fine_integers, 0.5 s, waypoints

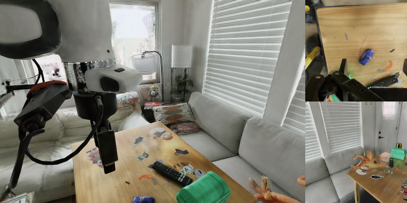R 359 -182 220, 2 3 -100, 7 100 3, 87. Camera 305 -489 463, 47 81 -35, 87 -50 0
35860,-18225,22014,1152,31199,465,8700

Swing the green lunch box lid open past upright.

43340,-20670,20426,-43,31313,297,8700
